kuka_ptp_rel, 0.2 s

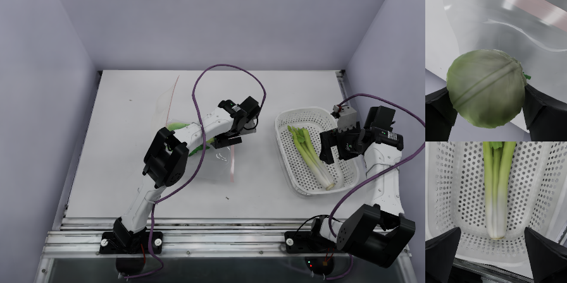R joints -23 70 60 -55 -23 -37, 257 -360 167, 52 21 -83, 34 -94 -2, 83. L joints -47 132 116 -65 -27 29, 380 39 93, 43 21 -88, -85 -24 -47, 71. Camera -165 38 972, 50 0 -87, 0 -100 0

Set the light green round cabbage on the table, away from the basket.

R: PTP_REL {A1 0.08, A2 -0.11, A3 0.09, A4 -0.06, A5 0.03, A6 0.07}
R: GRIP(83.5)
L: PTP_REL {A1 0.05, A2 0.02, A3 -0.33, A4 0.25, A5 0.14, A6 0.24}
L: GRIP(31.0)
